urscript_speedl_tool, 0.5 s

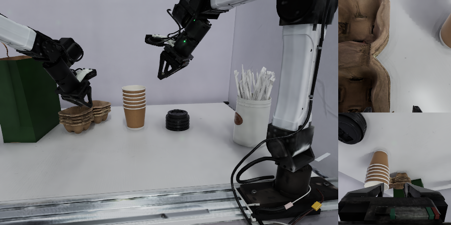R -15 114 735, -56 80 24, -39 0 -92, 36. L -292 225 793, 23 81 54, 92 0 -40, 36. Camera 339, 0 31 95, 100 0 0

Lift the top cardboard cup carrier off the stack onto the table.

speedl(in_tool([0.000, 0.000, -0.001, 0.00, 0.00, 0.00]), a=5) # right
rq_move(157) # right
speedl(in_tool([0.001, 0.000, 0.001, 0.00, -0.01, 0.00]), a=5) # left
rq_move(155) # left
